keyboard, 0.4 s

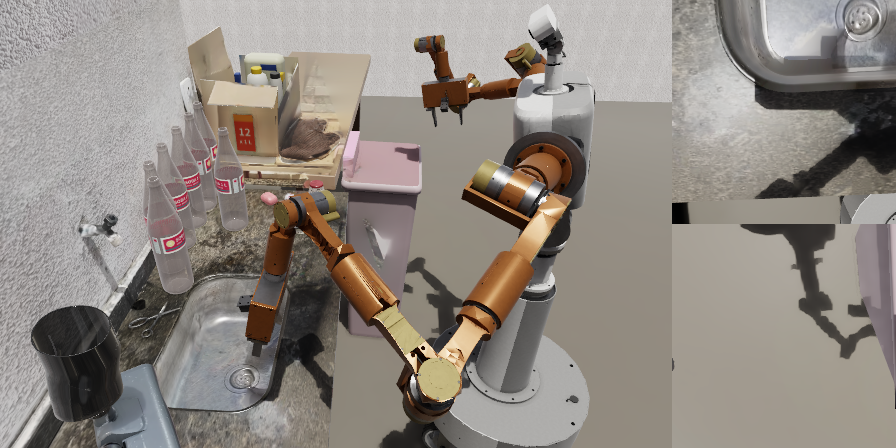R 412 694 1675, 20 97 -12, -91 23 34, 84. L -140 698 651, -21 98 3, 12 0 99, 84. Base. Head 0 40. Camera 862, 0 56 83, 100 0 0

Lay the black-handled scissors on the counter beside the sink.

B 20 -2 -2.1
